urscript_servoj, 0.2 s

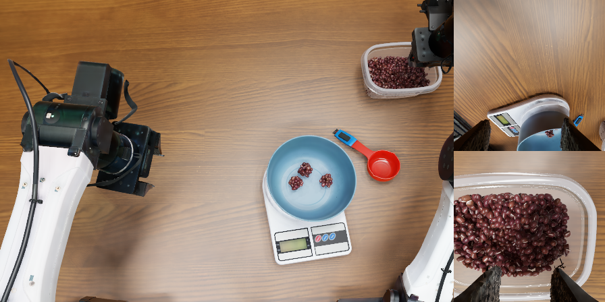R joints -13 134 124 -73 -3 -13, 483 -359 116, 17 1 -99, 1 -100 -1, 31. L joints -8 81 75 -77 17 -84, 250 167 209, 8 -29 -95, 96 -25 15, 48. Camera 33 42 912, 33 0 -95, -4 -100 -1
servoj([-0.2330, 2.3384, 2.1700, -1.2749, -0.0581, -0.2288]) # right
rq_move(165) # right
servoj([-0.1415, 1.4134, 1.3151, -1.3414, 0.2881, -1.4681]) # left
rq_move(117) # left

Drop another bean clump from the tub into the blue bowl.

servoj([-0.1912, 2.4676, 2.3246, -1.3206, -0.0321, -0.1905]) # right
rq_move(164) # right
